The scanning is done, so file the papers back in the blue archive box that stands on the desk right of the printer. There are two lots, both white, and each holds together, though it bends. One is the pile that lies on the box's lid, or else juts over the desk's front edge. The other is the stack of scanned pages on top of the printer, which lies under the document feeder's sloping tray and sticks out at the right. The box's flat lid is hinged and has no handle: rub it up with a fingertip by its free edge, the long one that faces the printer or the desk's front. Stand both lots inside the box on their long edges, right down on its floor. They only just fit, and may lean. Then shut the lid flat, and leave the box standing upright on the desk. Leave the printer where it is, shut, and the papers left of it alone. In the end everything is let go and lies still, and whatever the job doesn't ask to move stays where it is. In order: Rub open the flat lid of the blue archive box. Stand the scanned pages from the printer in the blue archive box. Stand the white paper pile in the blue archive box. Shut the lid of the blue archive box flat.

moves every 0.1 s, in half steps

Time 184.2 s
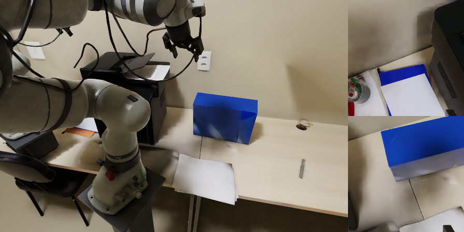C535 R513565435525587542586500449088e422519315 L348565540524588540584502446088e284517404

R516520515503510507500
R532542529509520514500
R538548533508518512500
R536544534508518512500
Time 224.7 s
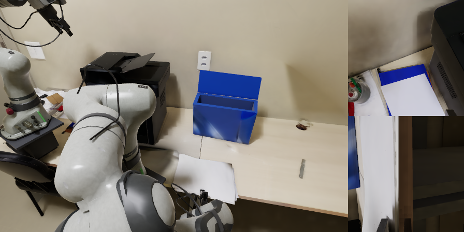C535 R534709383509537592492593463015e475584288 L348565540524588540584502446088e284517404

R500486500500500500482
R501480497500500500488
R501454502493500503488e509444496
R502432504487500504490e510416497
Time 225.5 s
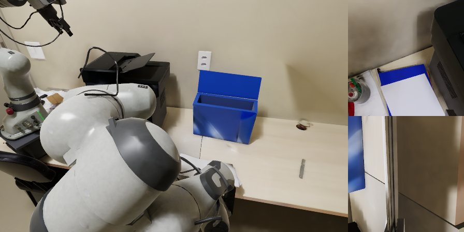C535 R536687387508553584489585448005e478558290 L348565540524588540584502446088e284517404

R507420541461500510495
R507422541461500510495
R507424537462500509495
R505420538462500509495
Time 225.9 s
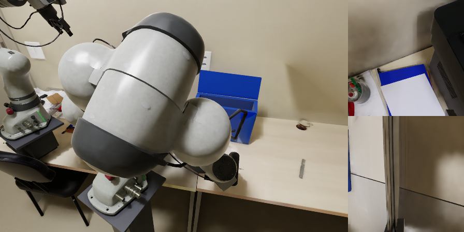C535 R538669396503577564484563424005e490527310 L348565540524588540584502446088e284517404

R508414540462502509495
R511410546461502510495
R512406552465502510495
R517404554467502509495
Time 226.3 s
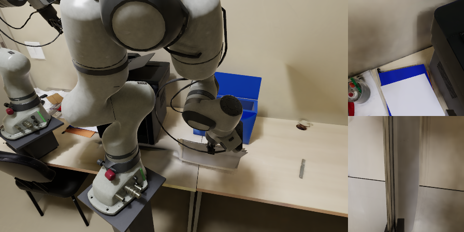C535 R541651406499591541481540410005e486501341 L348565540524588540584502446088e284517404

R522404554475502508495
R522402554478504509495e414462570
R523394566479504508495e432478529
R526386572477504507495e443486516
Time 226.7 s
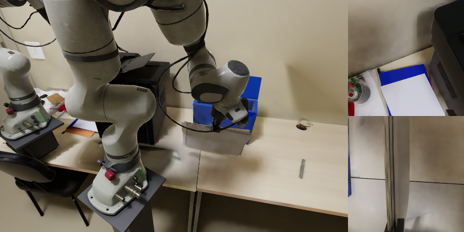C535 R545634417496595530478529407005e473493355 L348565540524588540584502446088e284517404

R530382576477506507495e460490517
R531388569481506507495
R527406556485504505495
R524414555487504504495
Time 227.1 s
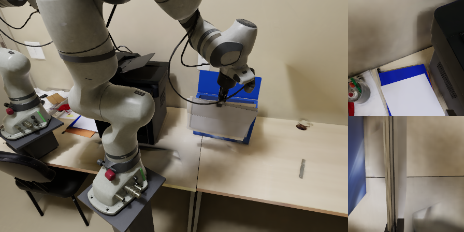C535 R551612432494598519475517405005e469492359 L348565540524588540584502446088e284517404

R527414560485504505495
R528410562485504505495
R531414565485504505495
R530420570487504504495
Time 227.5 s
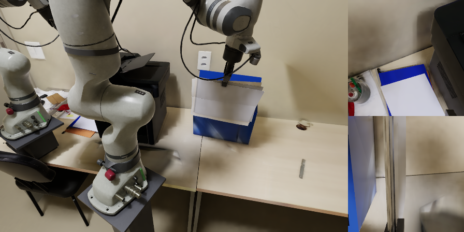C535 R557594445492599509472507404005e470492370 L348565540524588540584502446088e284517404

R529444568491502504495
R525462566493502503495
R523474558495502504495
R516480537
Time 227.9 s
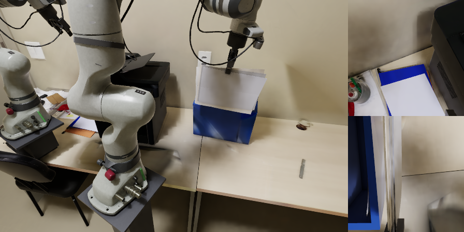C535 R563586458491599505471502404005e473495385 L348565540524588540584502446088e284517404

R516488541496500502495
R520496550
R526494572
R517498549
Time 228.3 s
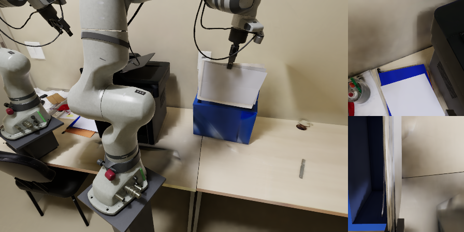C535 R567585469491600503471501404005e476499396 L348565540524588540584502446088e284517404

R516500541
R519502549
R524508568
R518512551
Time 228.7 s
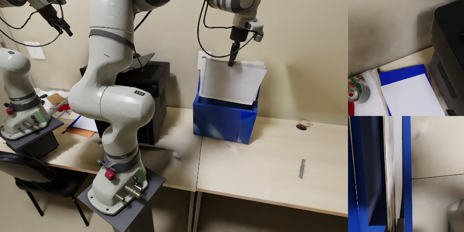C535 R571587479491600503471501404005e480505406 L348565540524588540584502446088e284517404

R513504536
R511496528
R509502533
R509508529
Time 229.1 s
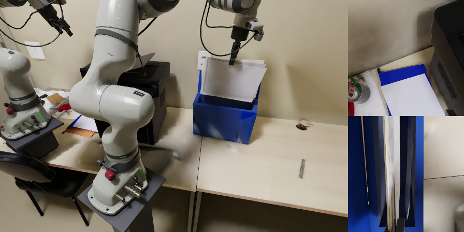C535 R573587486491600504471501404005e483509411 L348565540524588540584502446088e284517404

R506504522
R505498515
R503502516
R503504516
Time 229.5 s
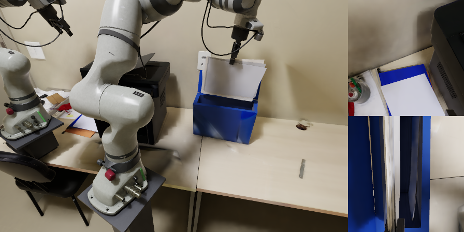C535 R575588489491600504471501404005e485512414 L348565540524588540584502446088e284517404

R503502516
R504500513
R503500510
R500502504
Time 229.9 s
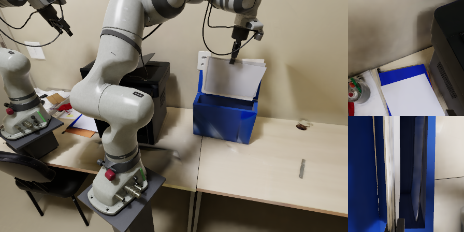C535 R575588491491600504471501404005e487514415 L348565540524588540584502446088e284517404

hold
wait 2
R496522500
R496544500
R498568501
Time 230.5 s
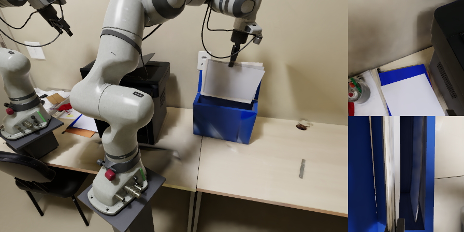C535 R575594491490599503470500404005e487515416 L348565540524588540584502446088e284517404

R501574502
R500548500
R500548500
R498556501
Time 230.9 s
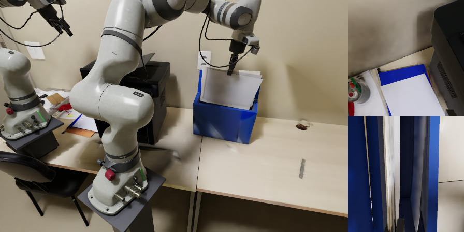C535 R575605491490599503470500404005e487517418 L348565540524588540584502446088e284517404

R498574501498500501495
R501578502
R502568504
R503566501
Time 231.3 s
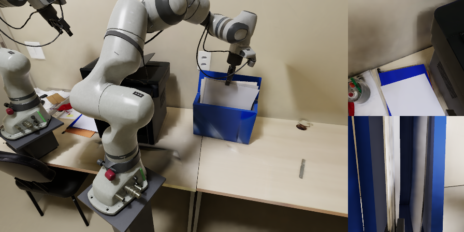C535 R575620491490599502470499405005e488521421 L348565540524588540584502446088e284517404

R502570499
R501570502
R499568503
R501570502
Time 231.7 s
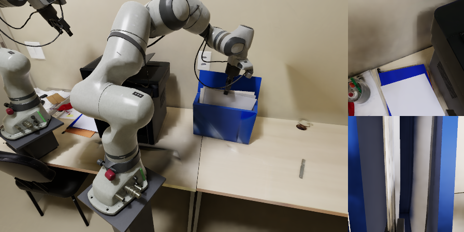C535 R575635491490599502470499405005e490525425 L348565540524588540584502446088e284517404

R500568500
R502564499
R501538502
R501528502
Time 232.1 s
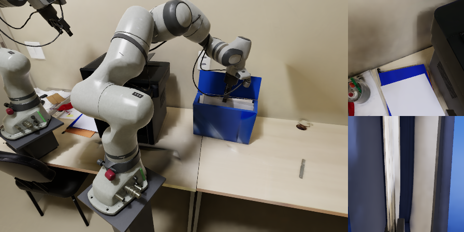C535 R575646491490599502470499405005e491530427 L348565540524588540584502446088e284517404

R501526502
R502534499
R503530501
R502518504
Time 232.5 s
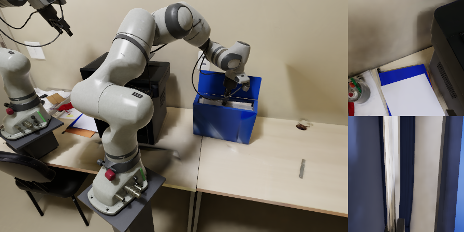C535 R575651491490599502470499405005e492532428 L348565540524588540584502446088e284517404

R501514502
R502516499
R500518500
R501516502
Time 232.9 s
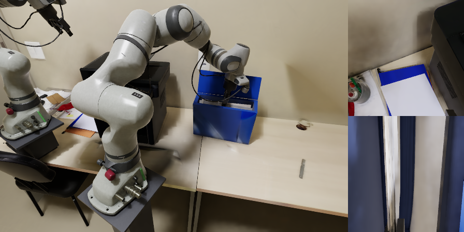C535 R574654491490599502470499405005e493534429 L348565540524588540584502446088e284517404

R501514502
R503508501
hold
hold
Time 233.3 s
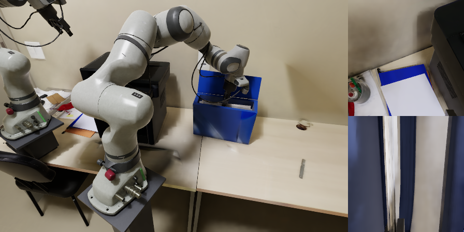C535 R575656491490599502470499405005e493535429 L348565540524588540584502446088e284517404

hold
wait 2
R500500500500500500523
R500500500500500500523
R500494500500500500521
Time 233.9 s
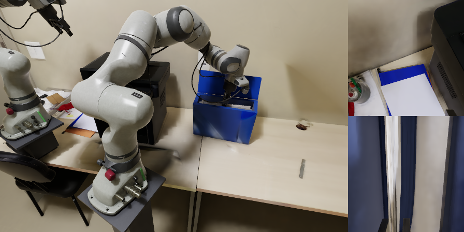C535 R575656491490599503470499404016e493535429 L348565540524588540584502446088e284517404

R500488500500500500512
R499454498
R498426496
R494406501499500498500
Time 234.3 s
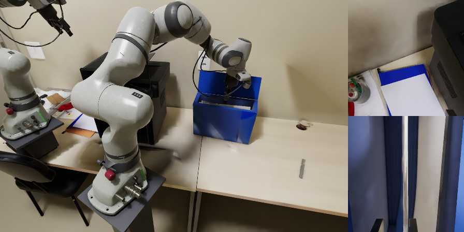C535 R575645492490599504471501404028e491530427 L348565540524588540584502446088e284517404

R493408508501502497500
R494410519505502491500
R494404525508502489500
R493400528510502488500
